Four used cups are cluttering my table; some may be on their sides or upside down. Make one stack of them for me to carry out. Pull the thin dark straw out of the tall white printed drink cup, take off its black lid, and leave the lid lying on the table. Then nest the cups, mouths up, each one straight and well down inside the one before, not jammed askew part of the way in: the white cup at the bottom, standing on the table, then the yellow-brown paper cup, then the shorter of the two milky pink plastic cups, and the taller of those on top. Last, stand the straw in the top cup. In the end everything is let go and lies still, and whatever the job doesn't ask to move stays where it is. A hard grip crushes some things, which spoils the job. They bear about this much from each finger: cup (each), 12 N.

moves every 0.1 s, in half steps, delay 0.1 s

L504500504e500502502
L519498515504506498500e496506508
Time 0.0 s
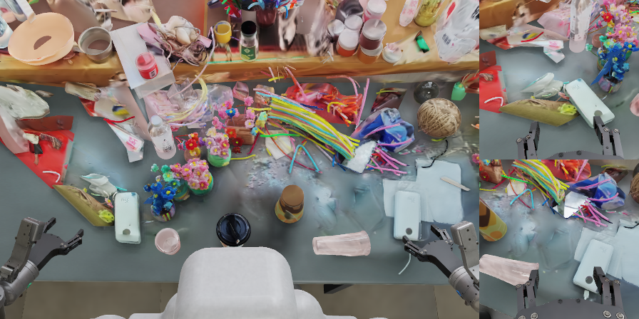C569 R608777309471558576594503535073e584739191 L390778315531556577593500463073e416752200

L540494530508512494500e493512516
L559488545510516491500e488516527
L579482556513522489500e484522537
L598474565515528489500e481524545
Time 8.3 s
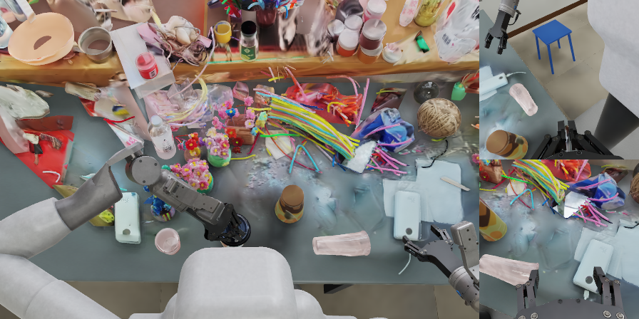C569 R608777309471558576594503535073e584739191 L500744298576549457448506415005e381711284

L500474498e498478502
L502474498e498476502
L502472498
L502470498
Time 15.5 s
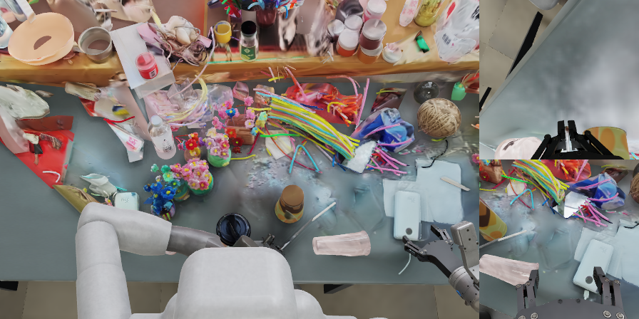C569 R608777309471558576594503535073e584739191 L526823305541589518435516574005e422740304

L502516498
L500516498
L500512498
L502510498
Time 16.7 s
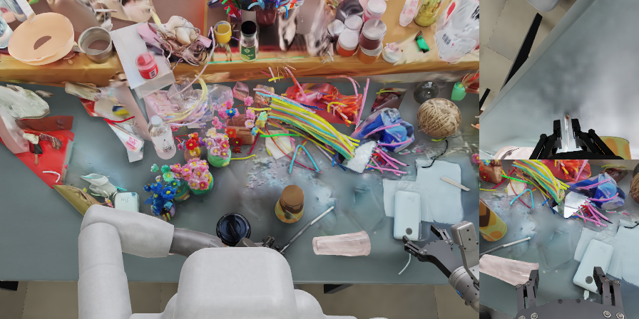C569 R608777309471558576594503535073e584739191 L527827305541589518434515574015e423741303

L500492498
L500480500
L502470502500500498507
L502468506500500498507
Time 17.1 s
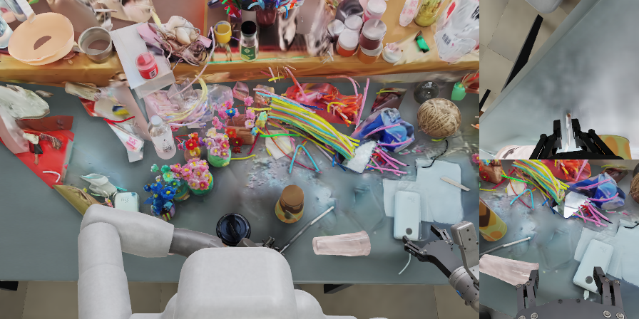C569 R608777309471558576594503535073e584739191 L526825304541590517434516574016e423741304

L500480504500500500505
L502490504
L500496502
L502496502
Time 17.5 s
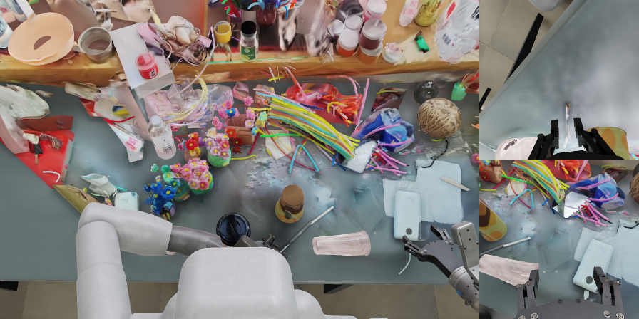C569 R608777309471558576594503535073e584739191 L526822304541590517434516573022e422740304

L502496502
L500496502
hold
hold
hold
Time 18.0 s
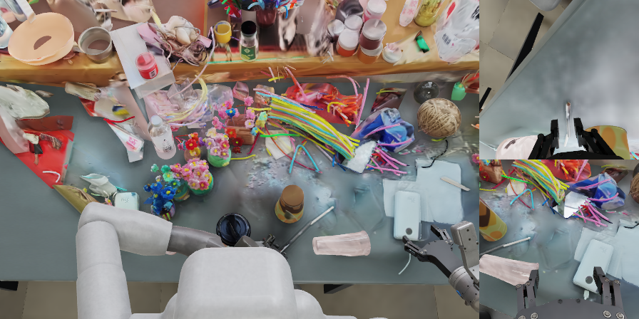C569 R608777309471558576594503535073e584739191 L527822304541590517434516574022e422739304

hold
L500498504e500498502
L499490510500498502500e502490508
L499480522498494502500e505478514
L500470532498492502500e507468522
L498460542500490504500e509456526
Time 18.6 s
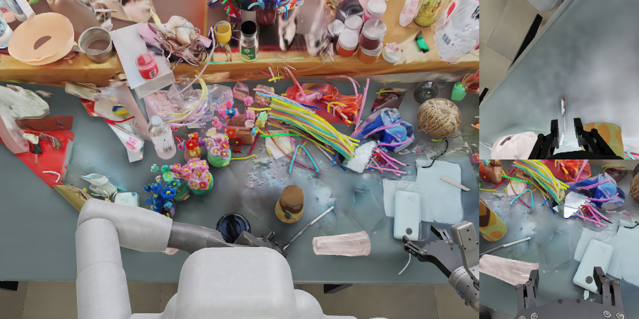C569 R608777309471558576594503535073e584739191 L526819307539591517432516571022e423736306

L499450546500490506500e512448529
L499440546498488506500e514438531
L495432546498486506500e514428531
L493426544498486508500e516422527
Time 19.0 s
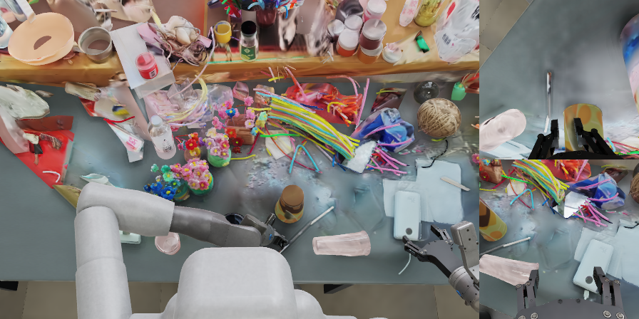C569 R608777309471558576594503535073e584739191 L524809315533593517425514564022e425725312

L492420539499486510500e517416525
L492416533499486510500e517412519
L489416525499488510500e517410513
L487416517499488510500e514408507
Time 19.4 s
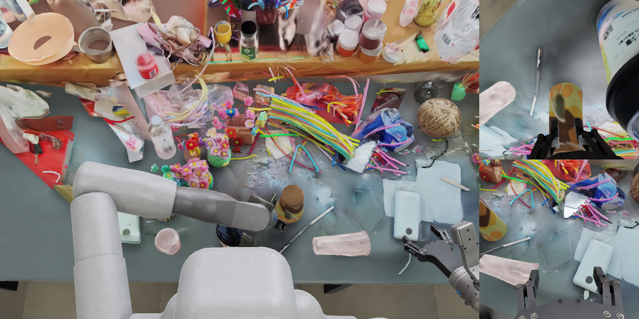C569 R608777309471558576594503535073e584739191 L521794320523596516417511555022e428709316

L484416509497488512500e516410501
L484420503497488512500e516414497
L486426499499488510500e516418491
L484432493499488510500e513424487
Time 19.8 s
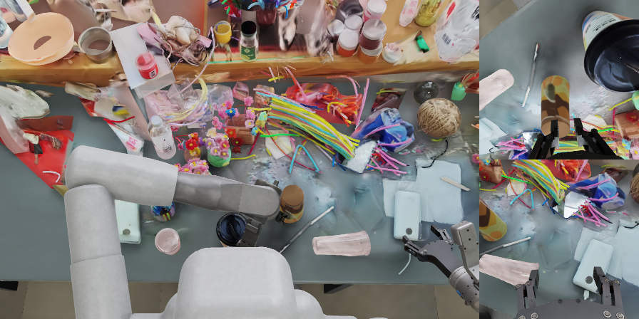C569 R608777309471558576594503535073e584739191 L518778320513598513411506546022e431691317

L485440489499492510500e513434485
L487448489499494510500e513444485
L489458489498494508500e511456487
L494470492500494506500e507468490
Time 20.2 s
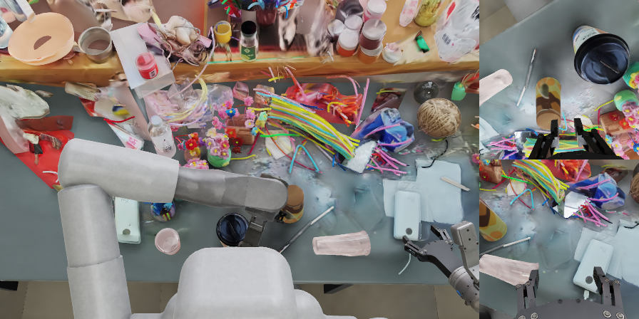C569 R608777309471558576594503535073e584739191 L514767317505599511409500540022e433679314

L496482496e504480494
L500494500e502492496
hold
hold
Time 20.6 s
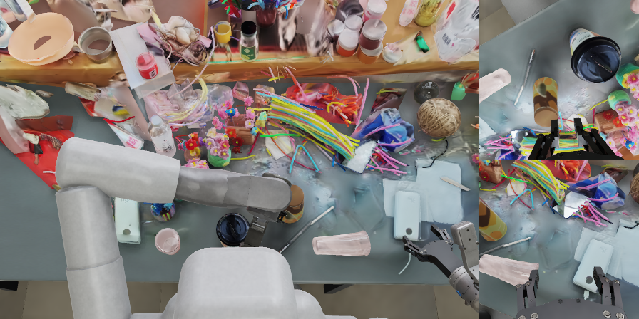C569 R608777309471558576594503535073e584739191 L513764316503599511408498539022e434675313

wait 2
L490506497496490500500e494498498
L463520488482468501500e480496495
L435534482470440504500e463492490
L419538483464420508500e455490487
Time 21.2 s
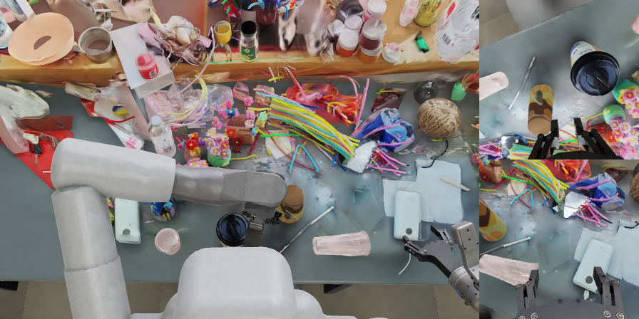C569 R608777309471558576594503535073e584739191 L509767313501600502403500522022e431674312

L417534483467416510500e453490485
L431526488475426511500e459492486
L456516493482452509500e473496490
L482506499494482502500e488498495
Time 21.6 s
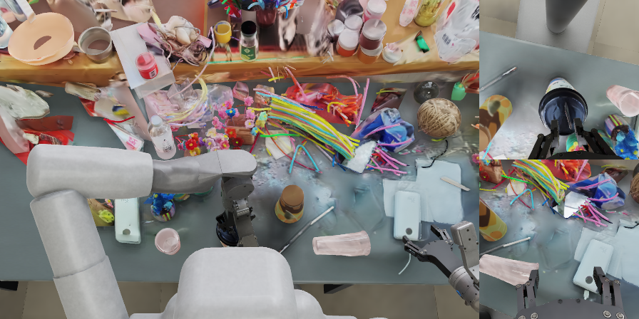C569 R608777309471558576594503535073e584739191 L494773309499598479405493469022e423673310

L496500504
hold
hold
hold
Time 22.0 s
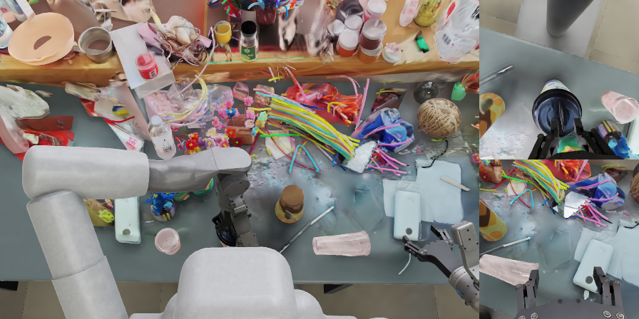C569 R608777309471558576594503535073e584739191 L493773309500598478407492465022e422672309

R488508503500498502500e500500500
R456528508502490506500e502502504
R415552513503478510500e504504506
R377568513505470516500e509506510
R350572507507466520500e509508512
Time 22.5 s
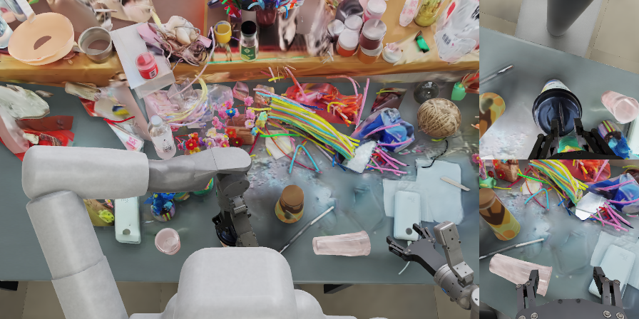C569 R596784310460555573589506545073e585739192 L493773309500598478407492465022e422672309

R333570493505466522500e507508512
R331558484505468524500e507508512
R346544475505472524500e507506510
R378530473505478518500e506504508
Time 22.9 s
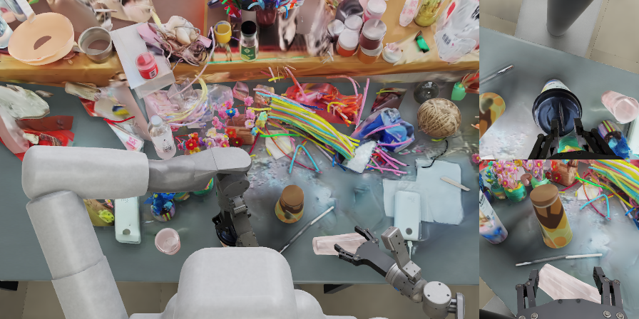C569 R563796309436543564575516564073e586741194 L493773309500598478407492465022e422672309

R425516480503486510500e504502504
R469506490500494504500e502502502
R494502498
hold
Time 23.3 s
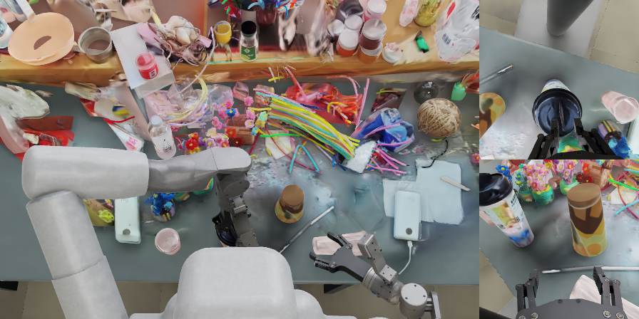C569 R550799305428538559568519571073e587741195 L493773309500598478407492465022e422672309

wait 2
R494506502e500506504
R474516509502496502500e501516514
R445530517506490502500e504528528
R419540521508486502500e504538542
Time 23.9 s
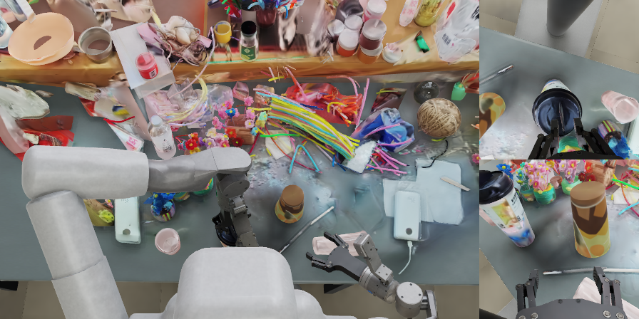C569 R546802307427537558567519572073e587743197 L493773309500598478407492465022e422672309

R397544520510480501500e505544552
R383546517512476499500e505546560
R378542511514474497500e506544566
R380538501514472497500e506538566
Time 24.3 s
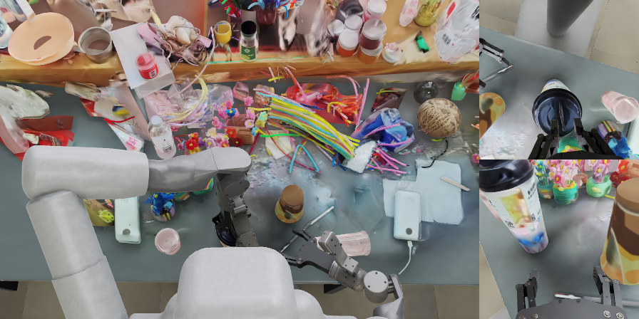C569 R525811310420534549556512582073e588752207 L493773309500598478407492465022e422672309

R391534492514472495500e506532564
R411530487512474495500e505526558
R435522488510478495500e505518546
R461514492506488498500e502510528
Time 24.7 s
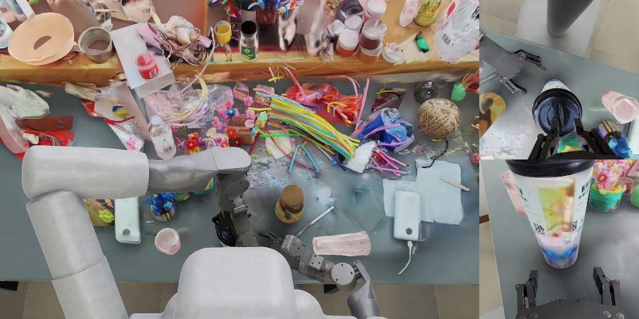C569 R505818308413533537540502592073e589758218 L493773309500598478407492465022e422672309

R484504497e501504512
R498502498
hold
hold
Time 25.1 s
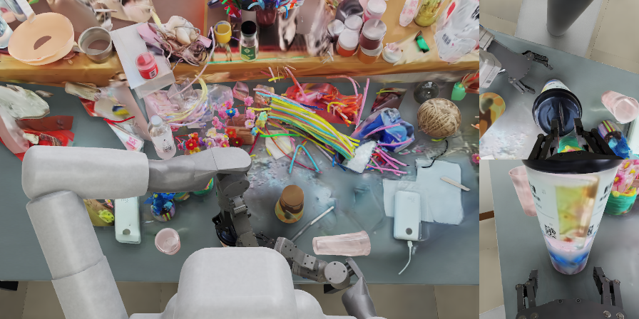C569 R502820307412532534536500593073e589759221 L493773309500598478407492465022e422672309

hold
R498500506
R497500510
R493498510
R491498511
R486502509
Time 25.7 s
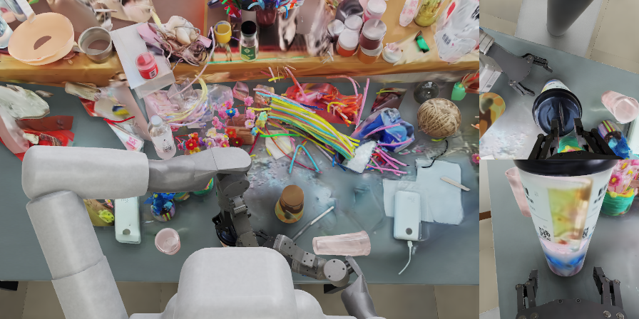C569 R501819309412533535537500593073e589759222 L493773309500598478407492465022e422672309

R482506507
R482504505
R484504505
R486504505
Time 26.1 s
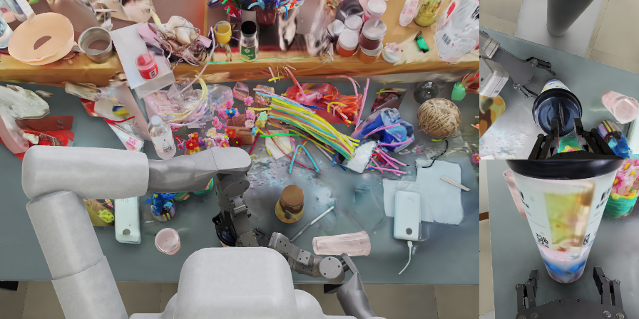C569 R499820310412533534536500593073e587761224 L493773309500598478407492465022e422672309

R486504505
R488504505
R488504505
R488504505
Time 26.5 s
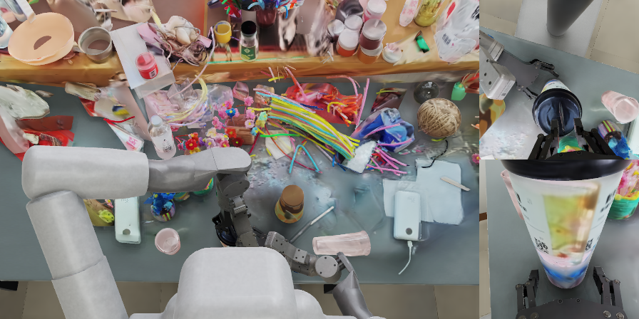C569 R496821311412533534536500593073e585762225 L493773309500598478407492465022e422672309

R488502505
R490502503
R492502502
R492502502
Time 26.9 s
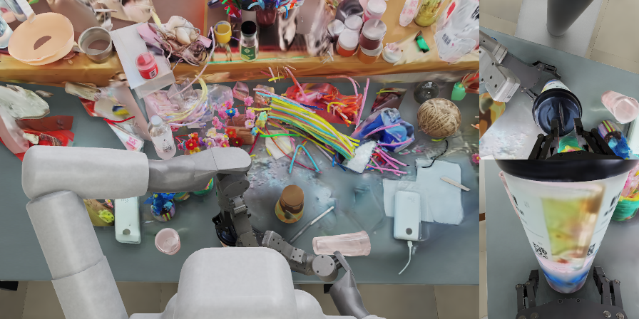C569 R495822312412532534536500593073e584763225 L493773309500598478407492465022e422672309

R492502504
R492502502
R492502502
R490502503
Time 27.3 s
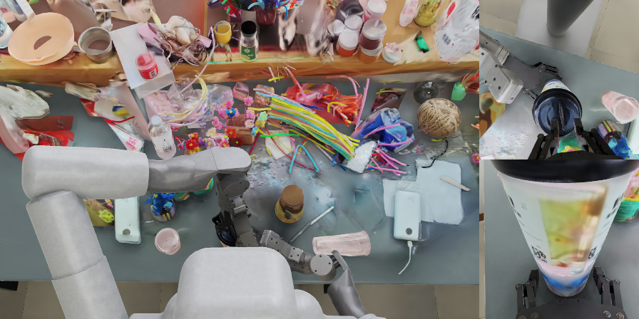C569 R493822312412532534536500593073e583763226 L493773309500598478407492465022e422672309

R490502503
R492502502
R492502502
R492502504
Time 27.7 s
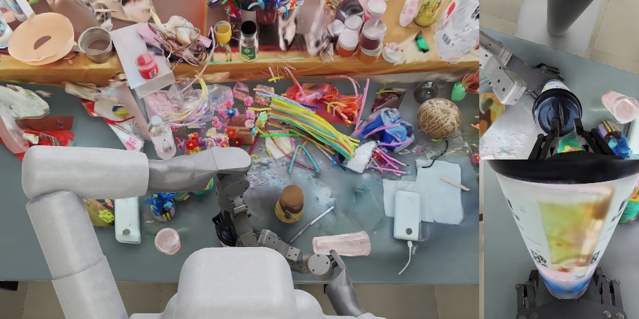C569 R492823313412532534536500593073e582764227 L493773309500598478407492465022e422672309

R494502502500500500495
R496500500500500500495
R498500500500500500494
R498500500500500500494
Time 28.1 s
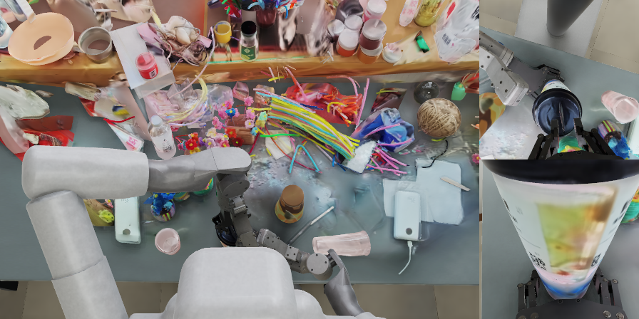C569 R491823313412533534536500593068e582764227 L493773309500598478407492465022e422672309

hold
hold
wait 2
R498500500500500500495
R500500500500500500507
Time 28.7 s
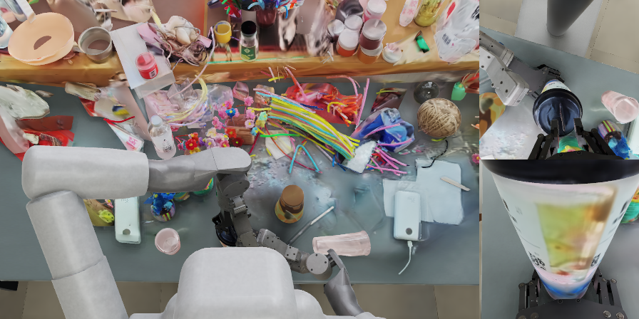C569 R491823313412533534536500593065e582764227 L493773309500598478407492465022e422672309

hold
hold
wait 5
L502504500500498500500
L506508502500496500500
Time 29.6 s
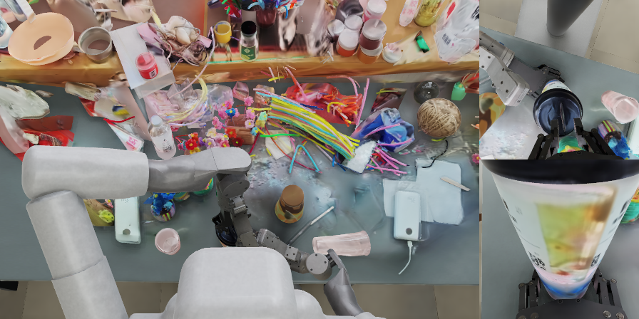C569 R491823313412533534536500593065e582764227 L493773309500598478407492464022e422672309

L504516498
L502520496e520486499
L500522496e522482499
L496518500
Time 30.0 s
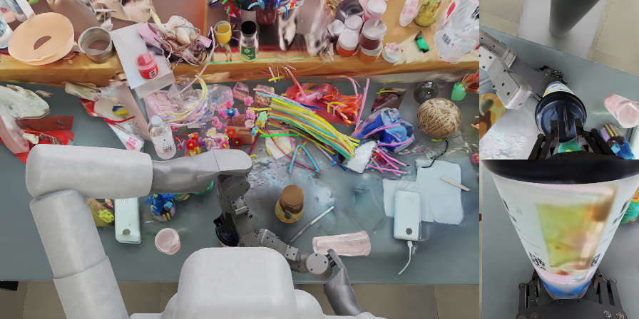C569 R491823313412533534536500593065e582764227 L494776309501598478407493463022e424672309

L498520498
L500520496
L500514496
L500510498e514492499
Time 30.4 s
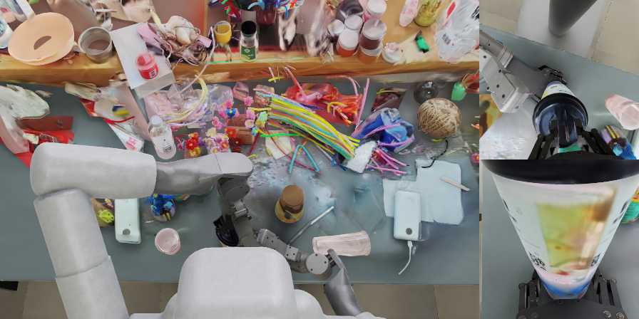C569 R491823313412533534536500593065e582764227 L493779309501598478407492463022e426672310

L502508498e514490499
L500506500
L500508500
L500506500498500500479
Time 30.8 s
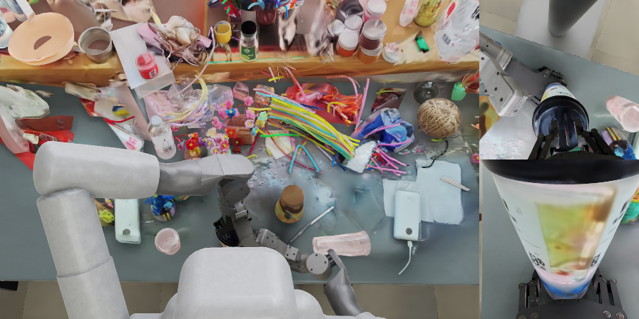C569 R491823313412533534536500593065e582764227 L493781309500598478407492463022e427671310

L500504500498500500479
L500502498500500500490
hold
hold
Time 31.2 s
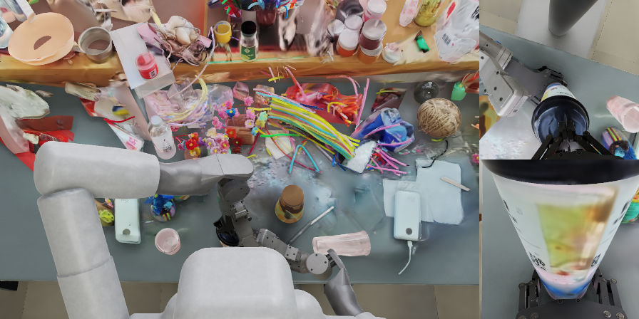C569 R491823313412533534536500593065e582764227 L494781309501598478407492463002e427671310

hold
L500496498
L500492498
L500488498
L500486498
L502480500
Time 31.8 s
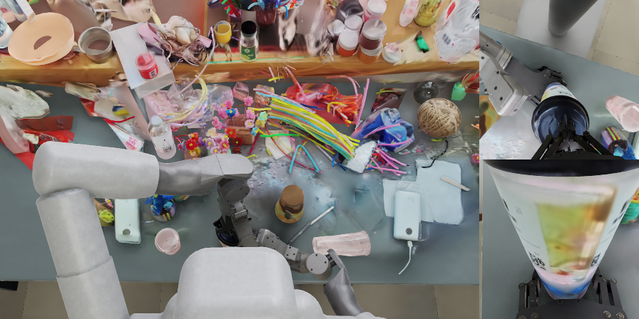C569 R491823313412533534536500593065e582764227 L493780309501598478407492463002e427670309

L502476500
L502474502e503474488
L500474500e505472486
L498486502
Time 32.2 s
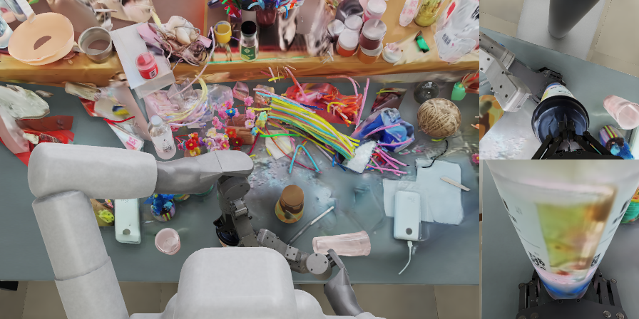C569 R491823313412533534536500593065e582764227 L494776308501597478407492463002e427668308

L500494502
L500498500
hold
L510498529502488500499e493522510
L523496589504462500499e474570528
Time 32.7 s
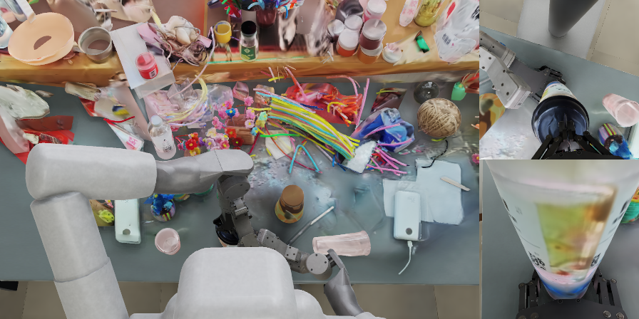C569 R491823313412533534536500593065e582764227 L494774310501598478408492462002e426668308

L519500629502436498499e458612536
L504506602496440496499e461598524
L498506542494472496499e480550509
L502502508496494498499
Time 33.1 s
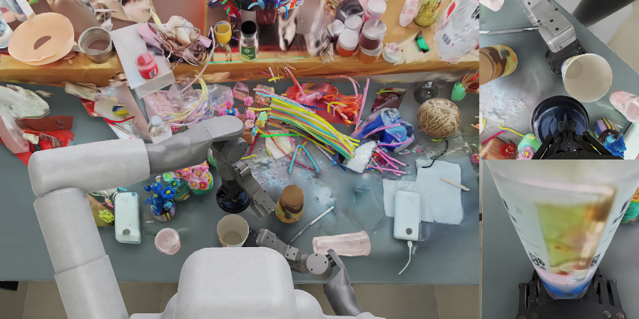C569 R491823313412533534536500593065e582764227 L495774329508598481426492433002e421682312

hold
hold
hold
L506510504500496498499e502510504
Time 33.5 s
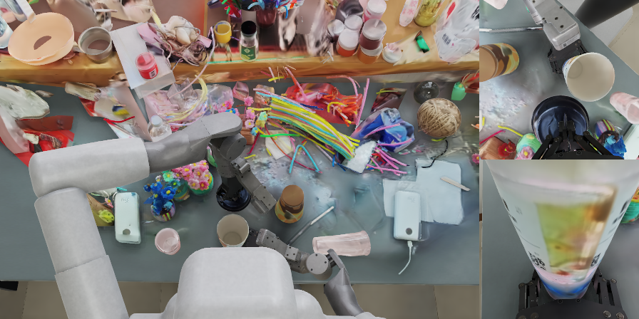C569 R491823313412533534536500593065e582764227 L495774330508598480427492432002e421685313

L517534521502488496499e507536512
L528568542502476496499e513572517
L533600550500466494499e519602519
L529626546498460496499e521620511
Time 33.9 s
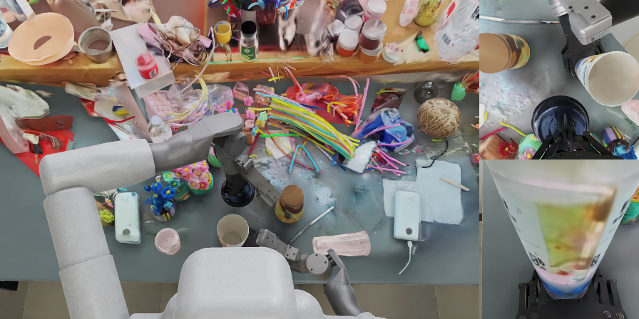C569 R491823313412533534536500593065e582764227 L499784336513598483436495423002e422694315

L514638535494458500499e522624501
L503636520494460502499e520614491
L492616508494468504499e513592485
L494574498496480502499e509558487
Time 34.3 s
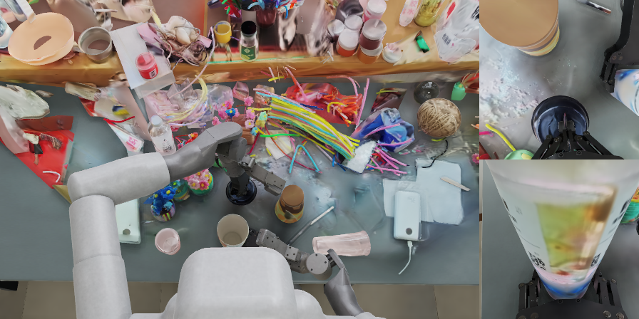C569 R491823313412533534536500593065e582764227 L501810344517598486460493409002e426715315

L498530498498490500499e504524494
L500506500
hold
hold
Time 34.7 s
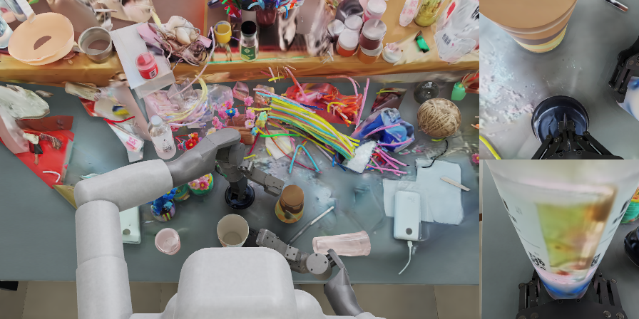C569 R491823313412533534536500593065e582764227 L501816343517597485466492406002e427722314

hold
R500500500500500500514 L500506502
R500500500500500500508 L500512500
R498500500500498500506 L500514498
L500514498
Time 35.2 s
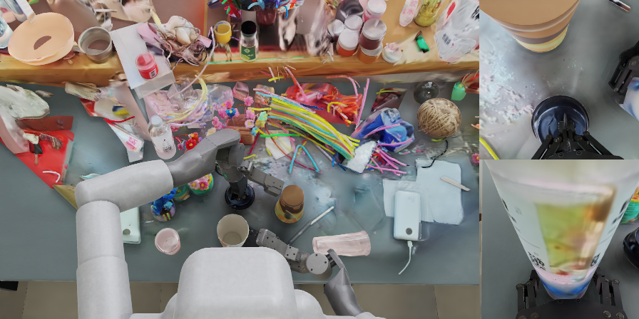C569 R491823313412533534536500593072e582764227 L501817343517597485466492406002e427722314

R506496496 L500514500
R512492491 L500516500
R518490491 L500514500
R518490493 L500512500e506494504
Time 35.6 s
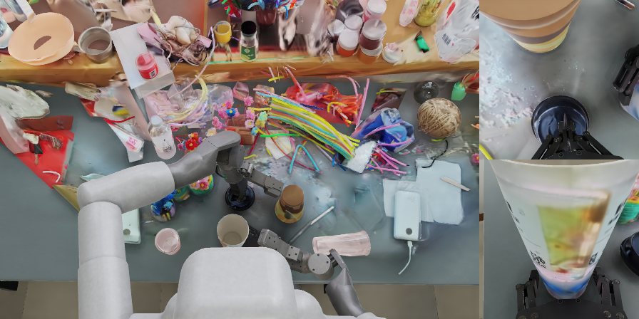C569 R492822313412532534536500593072e583764227 L501820343517597485466492406002e428724313

R518492493 L500510500e506494504
R518492491 L496508504
R518492491 L498504504502502500521
R518492491 L498502502502502502521
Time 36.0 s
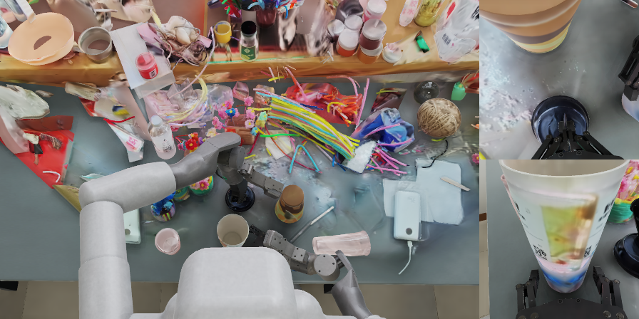C569 R496820312412532534536500593072e586762225 L501822343517597485466492406004e429723314

R518492491 L500502500500500502516
R516492491 L500500500
R516490493
R518490493
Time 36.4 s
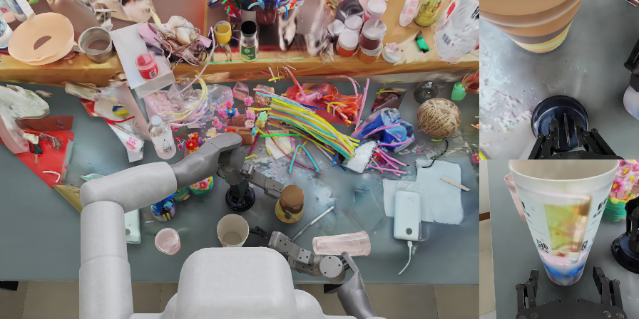C569 R499818310412532534536500593072e588760223 L501822343517598486466492406022e429723314

R518486491 L498490500
R518480491 L498482500
R510486493 L500486502
R510486493 L500484502
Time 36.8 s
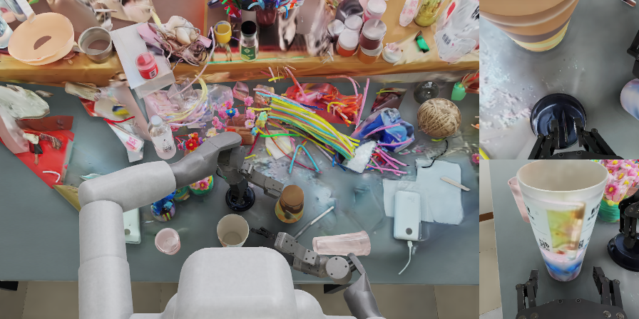C569 R502815309412532534536500593072e591758221 L501820343516598485466492406022e429722314

R514482491 L500480500
R512488495 L502484502
R512488493 L502484502
R514480493 L500480502
